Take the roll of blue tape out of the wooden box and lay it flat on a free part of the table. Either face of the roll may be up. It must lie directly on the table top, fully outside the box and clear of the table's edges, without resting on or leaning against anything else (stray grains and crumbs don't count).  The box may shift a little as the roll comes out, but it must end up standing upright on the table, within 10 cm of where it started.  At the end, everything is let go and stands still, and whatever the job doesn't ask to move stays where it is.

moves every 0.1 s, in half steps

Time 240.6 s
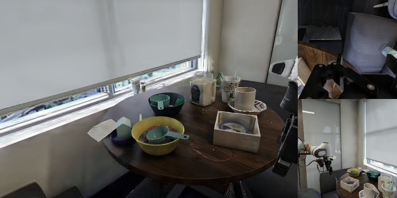C522 R563572322478597495438482423088e686483282

R500498530499508499460
R502494559496514499460
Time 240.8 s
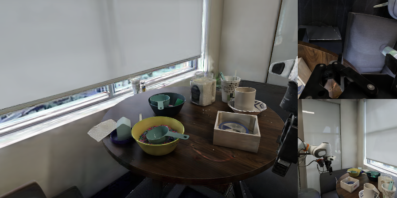C522 R563572323478597495438482424080e686483282

R503490588494522497460
R500490582494520497460
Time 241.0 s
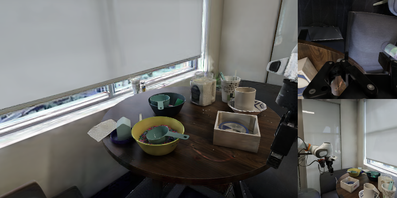C522 R563572327477597494435481427065e685483282

R498488588496520496469
R496486589495520493479
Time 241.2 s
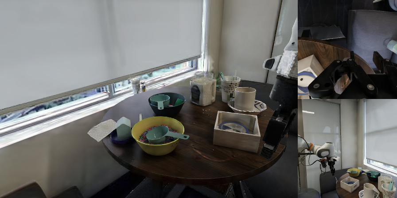C522 R564572335477597494430479432039e682482284

R498484599495522493489
R498486582495518493500
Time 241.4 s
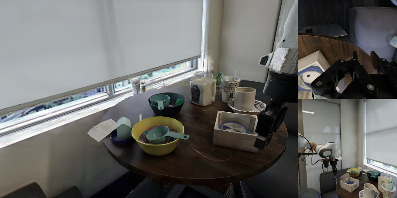C522 R564571341477597495427479435033e680481285

R499486584494520492500
R502486586493520490500
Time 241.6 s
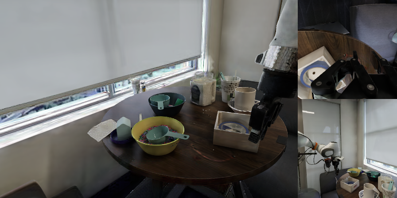C522 R563571347477597494424478439033e677480287

R504482596493524490500
R502484581493520490500
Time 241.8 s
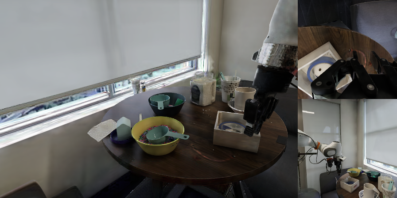C522 R564570351477597494421478443033e675480289

R502484583491520492500
R501486588491520492500
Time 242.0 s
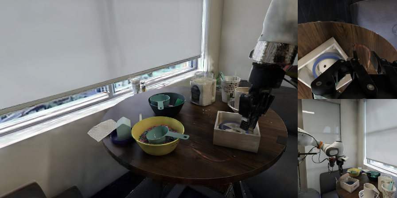C522 R564570359477597493418477448033e672479292

R502484595493522490500
R503486582494520492500
